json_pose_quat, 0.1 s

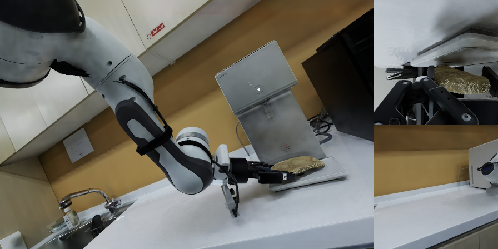R 560 -306 43, 26 -85 -46, 96 30 0, 66. Camera 37 -302 274, 93 36 4, 34 -83 -44
{"arm": {"position": [0.560, -0.306, 0.043], "rotation": [0.420, 0.507, 0.686, -0.309], "gripper": 0.066}}

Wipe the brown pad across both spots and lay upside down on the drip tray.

{"arm": {"position": [0.559, -0.306, 0.043], "rotation": [0.419, 0.502, 0.690, -0.309], "gripper": 0.088}}
